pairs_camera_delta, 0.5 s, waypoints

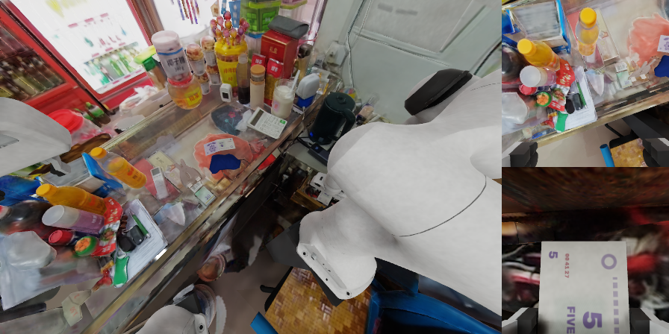R 420 146 904, 20 45 87, -79 -45 42, 63. L -355 23 259, 1 49 87, 86 -45 24, 78. Camera 600, 0 -48 -88

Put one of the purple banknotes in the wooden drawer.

R: position x=-6 y=+11 z=+5 rotation rx=+0.0 ry=-1.3 rz=-0.6 grip=-2
